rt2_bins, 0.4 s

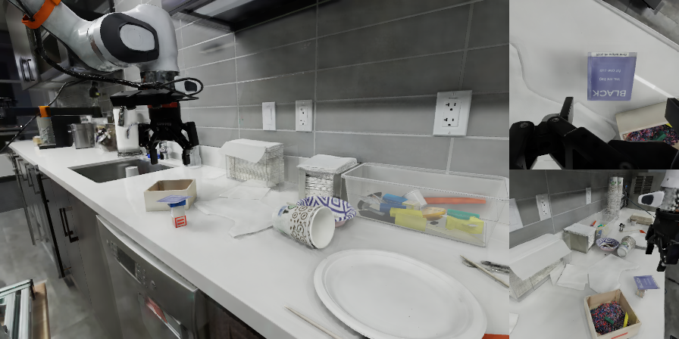R 396 100 164, 0 0 -100, -57 82 0, 88. Camera 152 -517 294, 62 75 -23, 76 -65 -4

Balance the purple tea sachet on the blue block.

1 128 128 128 128 128 128 0
